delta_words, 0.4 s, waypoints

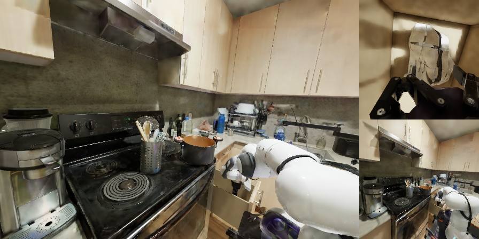R 492 777 904, 2 100 -2, -50 -1 -86, 75. Camera 967, 1 17 99, 100 -6 0

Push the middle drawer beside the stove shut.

R right 19 up 141 away 5 tipnear 4 cw 5 tipleft 16 open 1
